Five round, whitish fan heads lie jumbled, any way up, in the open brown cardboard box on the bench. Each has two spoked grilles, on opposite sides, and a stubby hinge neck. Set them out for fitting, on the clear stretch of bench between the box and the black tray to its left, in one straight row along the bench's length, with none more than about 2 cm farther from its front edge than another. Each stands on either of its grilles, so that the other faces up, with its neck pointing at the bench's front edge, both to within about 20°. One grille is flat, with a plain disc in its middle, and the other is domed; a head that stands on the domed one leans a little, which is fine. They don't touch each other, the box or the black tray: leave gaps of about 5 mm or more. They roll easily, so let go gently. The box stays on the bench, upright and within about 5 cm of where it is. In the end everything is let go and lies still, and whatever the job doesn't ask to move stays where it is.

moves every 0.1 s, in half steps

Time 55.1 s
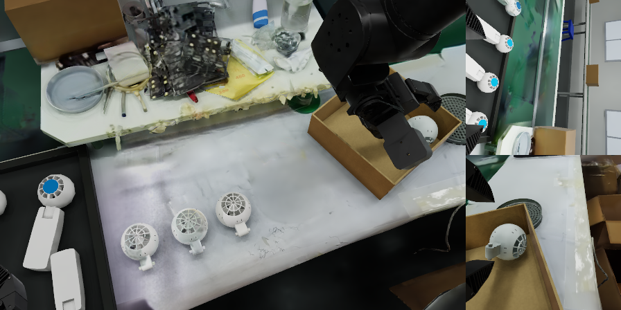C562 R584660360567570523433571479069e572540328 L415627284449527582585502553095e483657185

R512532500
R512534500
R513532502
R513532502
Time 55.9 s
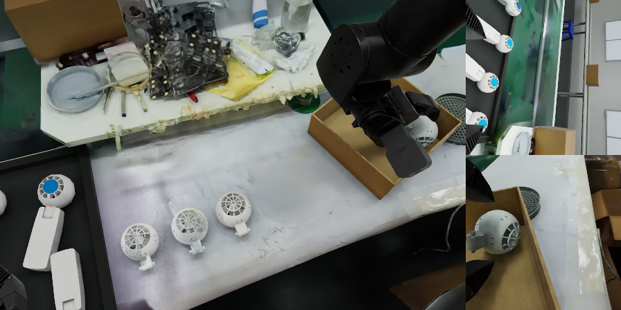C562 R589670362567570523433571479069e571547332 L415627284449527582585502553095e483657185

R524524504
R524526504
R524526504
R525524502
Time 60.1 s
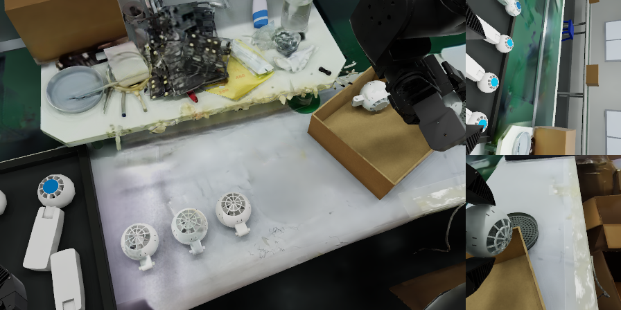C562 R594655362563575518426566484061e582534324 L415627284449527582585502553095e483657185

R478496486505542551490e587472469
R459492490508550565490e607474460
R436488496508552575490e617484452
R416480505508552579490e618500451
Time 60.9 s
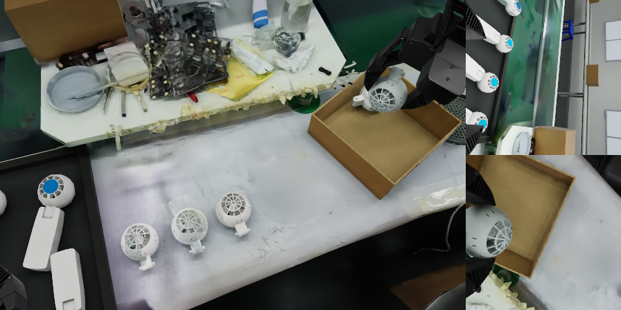C562 R564646363476597509413474543061e621533308 L415627284449527582585502553095e483657185

R459472516504514531490e535518487
R484488506501506513490e515508495
R496498502
hold
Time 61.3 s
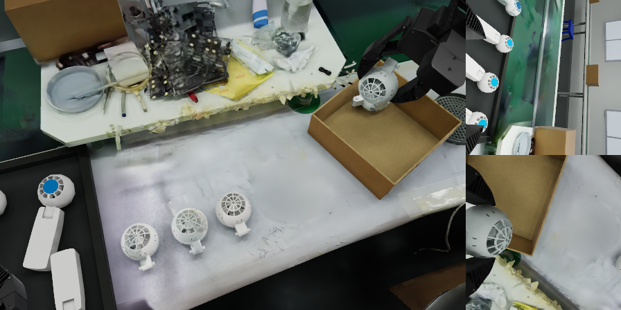C562 R561643365467594511418466546061e625536307 L415627284449527582585502553095e483657185

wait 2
R493504500501500503490e502506504
R477512495499500509490e503514509
R458524487496502517490e507524519
R438536478492502523490e507538529
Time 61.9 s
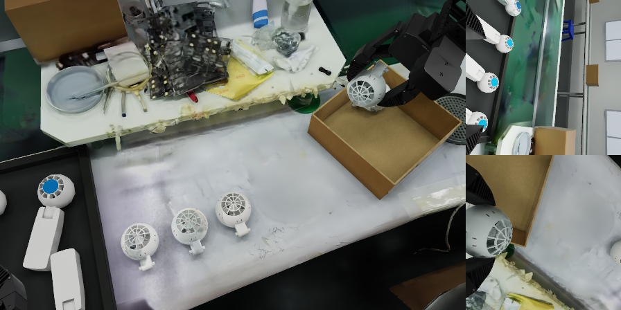C562 R554646364459591510422459548061e626539309 L415627284449527582585502553095e483657185

R421544467489504531490e509552537
R408546461489506538490e513564539
R401546454486510543490e514576540
R396542451484514547490e515590539
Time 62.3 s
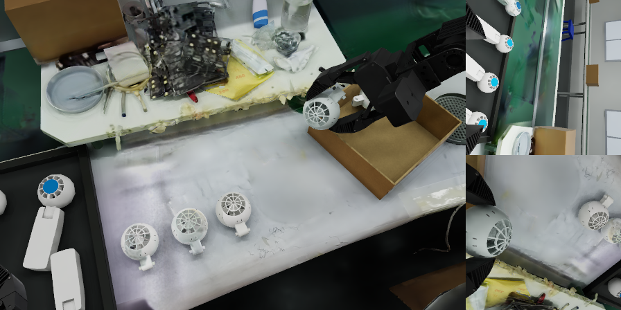C562 R535653357434575508441442556061e629553316 L415627284449527582585502553095e483657185

R396534451482518550490e515600531
R400524451480524552490e515610524
R410518458480532552490e515616514
R423510461480538552490e515624503
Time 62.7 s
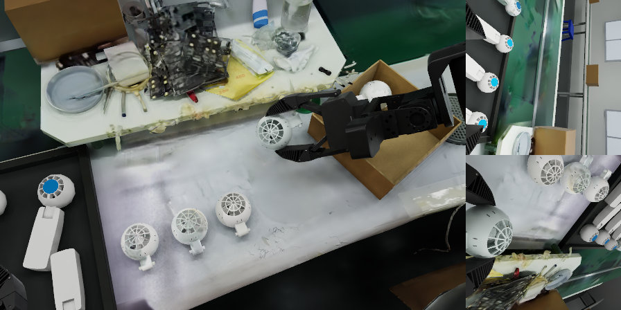C562 R514656350413546517479433571061e632576320 L415627284449527582585502553095e483657185

R440506468479542551490e515626488
R458504477475546548490e511628476
R474500488478552545490e508624462
R503508495478558538490e510620444
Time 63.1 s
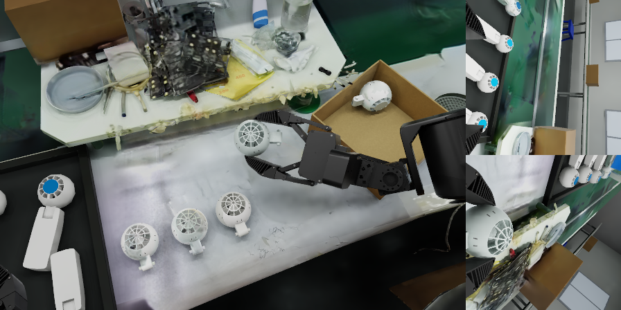C562 R507656348413519545529445578061e634601315 L415627284449527582585502553095e483657185

R519514493475558534490e507612435
R537516498476560530490e503602426
R553522496476560522490e500592419
R563528491476560518490e498580412
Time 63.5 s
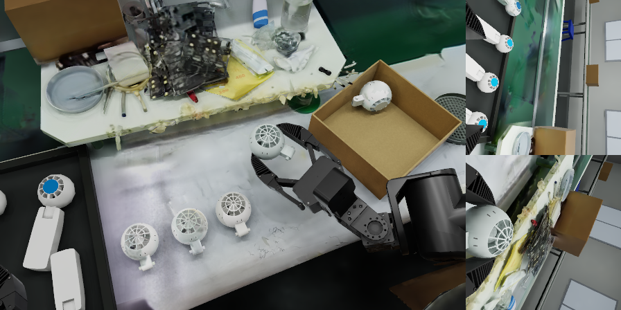C562 R515659348438513577570467563061e634622300 L415627284449527582585502553095e483657185

R569530486478558515490e495570413
R573532481479554510490e494558415
R573530476480548506490e494546417
R570528474483544503490e493534424
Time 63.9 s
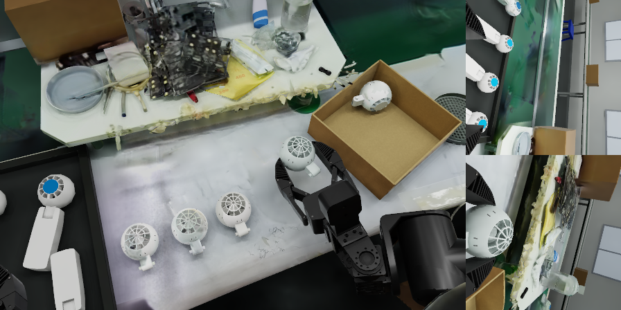C562 R530664345469521593591479535061e633634284 L415627284449527582585502553095e483657185

R562524474486538500490e492526435
R552522475487530498490e495518446
R539514480491522499490e497510460
R525510488496512499490e499506476
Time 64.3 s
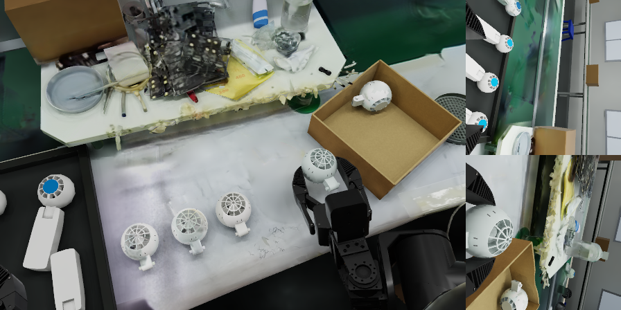C562 R539668341488528595597481518061e631638274 L415627284449527582585502553095e483657185

R512506493e500500488
R507502497
R504500498
R504502498
R504502498
R504502498
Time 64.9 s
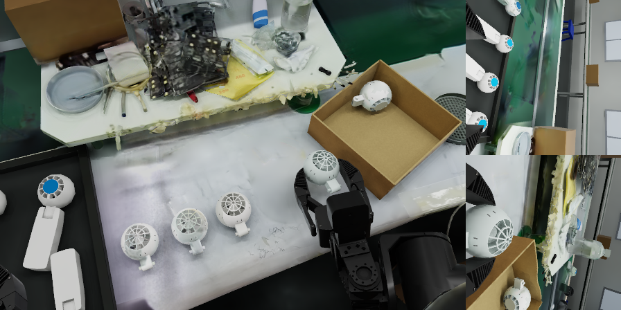C562 R540668341488529595597481517061e631638273 L415627284449527582585502553095e483657185

hold
hold
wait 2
R500512500504502498490
R500524500507502497490
